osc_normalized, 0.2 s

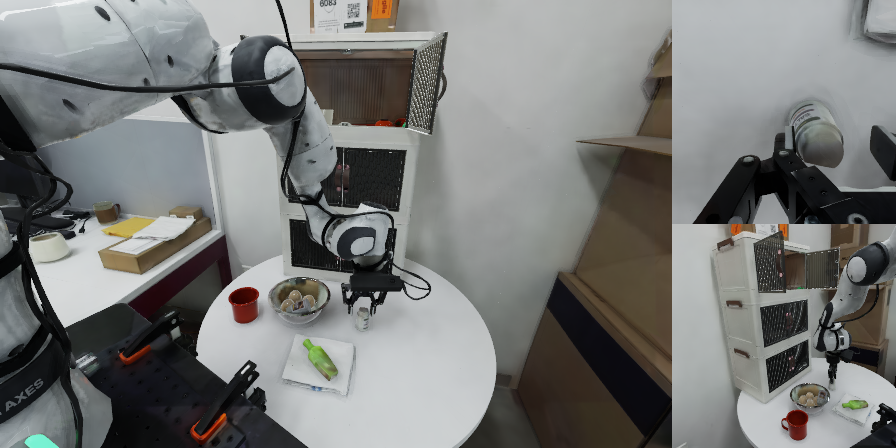R 616 -122 62, -3 1 -100, -56 83 2, 59. Camera 15 -368 625, 80 46 -39, 50 -86 2

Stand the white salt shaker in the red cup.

[-0.002, -0.002, 0.002, 0.002, 0.004, 0.001, -0.34]
